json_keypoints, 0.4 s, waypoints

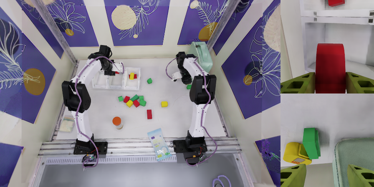R 451 -363 87, 8 -45 -89, 100 1 9, 45. L 503 182 146, 43 -18 -88, -90 4 -44, 31. Camera -112 -8 853, 51 0 -86, -2 -100 -1
{"right": {"points": [441.8, -308.5, 193.3, 419.2, -363.0, 83.9, 483.7, -362.7, 89.6]}, "left": {"points": [451.2, 203.3, 252.3, 480.0, 183.2, 134.7, 525.9, 181.2, 157.5]}}

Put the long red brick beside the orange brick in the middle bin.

{"right": {"points": [429.2, -318.7, 195.5, 397.8, -377.6, 90.7, 462.0, -377.0, 90.8]}, "left": {"points": [451.2, 203.3, 252.3, 484.9, 183.0, 137.2, 521.0, 181.5, 155.1]}}
